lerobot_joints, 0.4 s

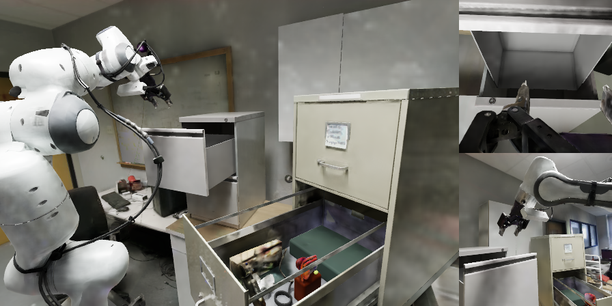R joints 37 -16 -4 -92 -21 114 28, 529 243 759, 67 7 -73, -11 99 0, 80. Camera -155 -573 764, 80 55 -23, 56 -83 -5
{"j1.pos": 36.6, "j2.pos": -16.0, "j3.pos": -3.8, "j4.pos": -91.7, "j5.pos": -21.1, "j6.pos": 114.0, "j7.pos": 28.3, "grip.pos": 91}

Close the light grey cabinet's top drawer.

{"j1.pos": 33.6, "j2.pos": -28.3, "j3.pos": -0.3, "j4.pos": -126.2, "j5.pos": -34.3, "j6.pos": 133.1, "j7.pos": 42.5, "grip.pos": 92}
